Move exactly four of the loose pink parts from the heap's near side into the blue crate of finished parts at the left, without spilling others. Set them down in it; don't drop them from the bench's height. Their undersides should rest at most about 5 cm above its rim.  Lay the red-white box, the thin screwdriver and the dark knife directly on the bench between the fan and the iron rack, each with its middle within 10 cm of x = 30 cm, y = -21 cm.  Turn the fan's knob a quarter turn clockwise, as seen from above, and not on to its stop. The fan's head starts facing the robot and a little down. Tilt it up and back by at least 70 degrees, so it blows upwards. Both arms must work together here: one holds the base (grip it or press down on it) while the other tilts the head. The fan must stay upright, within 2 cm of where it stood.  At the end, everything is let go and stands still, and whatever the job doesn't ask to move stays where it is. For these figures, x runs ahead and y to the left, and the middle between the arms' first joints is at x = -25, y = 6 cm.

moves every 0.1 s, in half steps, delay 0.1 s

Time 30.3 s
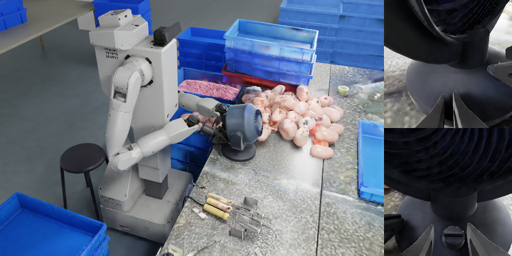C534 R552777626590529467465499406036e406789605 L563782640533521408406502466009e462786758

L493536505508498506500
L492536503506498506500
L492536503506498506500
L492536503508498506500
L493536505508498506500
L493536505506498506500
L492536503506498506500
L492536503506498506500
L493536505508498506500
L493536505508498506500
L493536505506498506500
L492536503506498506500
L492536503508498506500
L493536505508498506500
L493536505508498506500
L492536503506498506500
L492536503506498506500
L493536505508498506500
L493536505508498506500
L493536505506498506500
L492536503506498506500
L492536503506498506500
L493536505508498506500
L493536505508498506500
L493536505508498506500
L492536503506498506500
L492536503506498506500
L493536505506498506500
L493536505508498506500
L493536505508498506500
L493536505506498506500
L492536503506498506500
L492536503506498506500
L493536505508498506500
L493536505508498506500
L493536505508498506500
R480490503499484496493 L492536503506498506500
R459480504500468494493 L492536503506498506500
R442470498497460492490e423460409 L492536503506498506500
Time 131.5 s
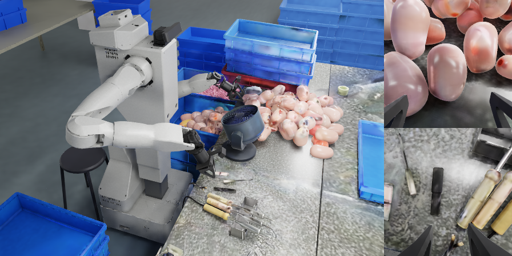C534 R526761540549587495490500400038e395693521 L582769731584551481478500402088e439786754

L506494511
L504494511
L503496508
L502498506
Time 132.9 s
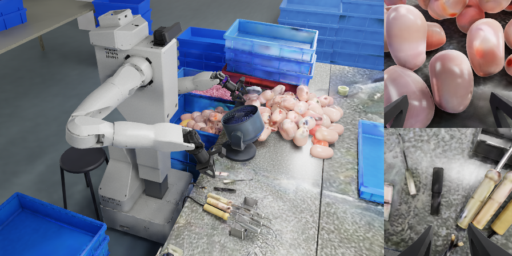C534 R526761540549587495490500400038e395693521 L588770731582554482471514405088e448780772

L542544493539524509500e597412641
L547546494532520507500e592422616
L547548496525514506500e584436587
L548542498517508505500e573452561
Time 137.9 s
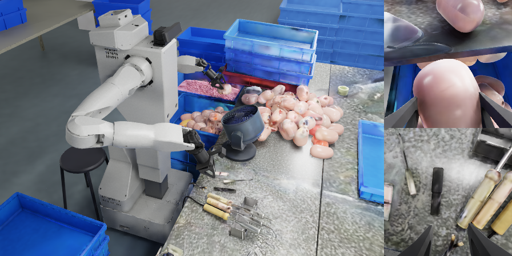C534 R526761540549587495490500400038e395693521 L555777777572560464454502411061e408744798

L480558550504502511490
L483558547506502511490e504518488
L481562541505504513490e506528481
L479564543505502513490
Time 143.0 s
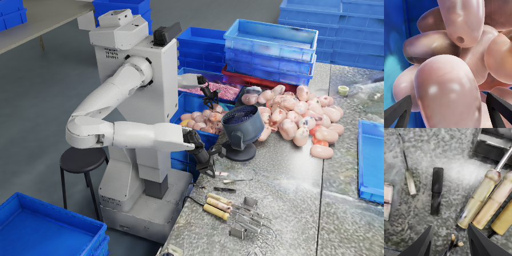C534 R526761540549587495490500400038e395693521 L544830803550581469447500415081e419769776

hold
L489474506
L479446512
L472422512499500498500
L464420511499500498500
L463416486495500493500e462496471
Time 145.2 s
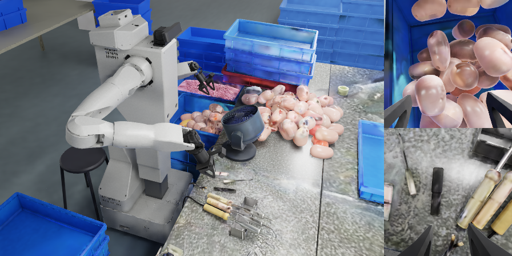C534 R526761540549587495490500400038e395693521 L536795795560571462447500415081e407768766

hold
hold
hold
hold
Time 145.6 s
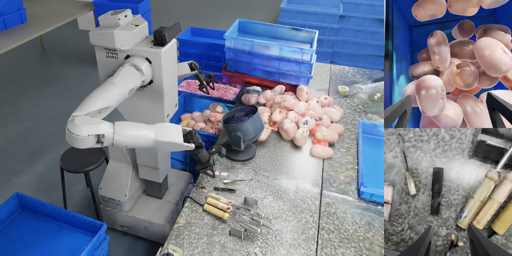C534 R526761540549587495490500400038e395693521 L536795795560571462447500415081e407768766

done
